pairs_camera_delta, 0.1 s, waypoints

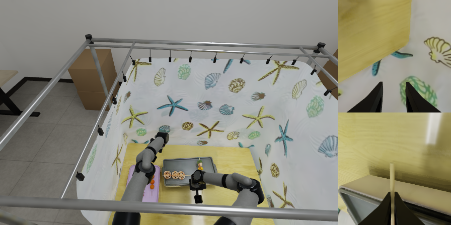R 213 482 1107, 45 52 73, -89 25 38, 3. L -136 244 1190, -60 29 75, -76 -50 -42, 24. Camera 1212, 2 -69 -72

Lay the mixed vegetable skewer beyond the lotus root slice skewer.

R: position x=+2 y=-24 z=-23 rotation rx=+0.0 ry=+0.4 rz=-0.5 grip=-3 | L: position x=-1 y=+0 z=+0 rotation rx=+0.3 ry=-0.9 rz=+0.1 grip=+1
